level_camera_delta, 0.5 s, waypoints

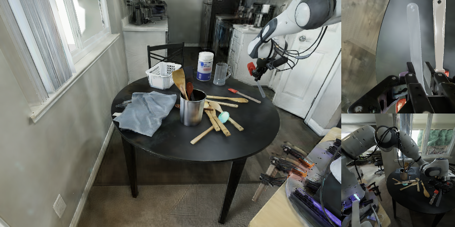R 581 479 1128, 10 96 26, -86 22 -47, 20. Camera 616, 1 56 83, 100 -1 0

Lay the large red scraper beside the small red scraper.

R486549551536490520480
